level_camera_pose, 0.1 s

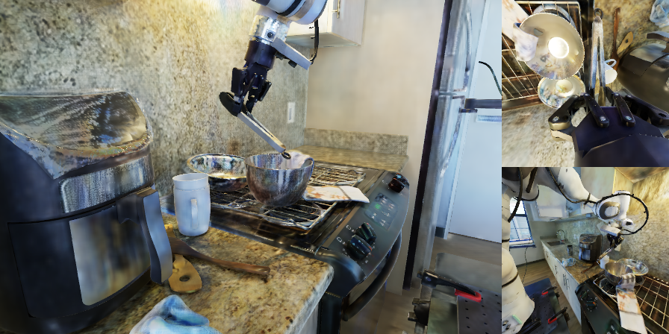R -21 57 795, -33 94 -1, -57 -21 -80, 38. Camera 335, 0 25 97, 100 0 0
R495514449467594499443479420038

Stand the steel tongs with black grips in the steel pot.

R493511460459591500464484408000
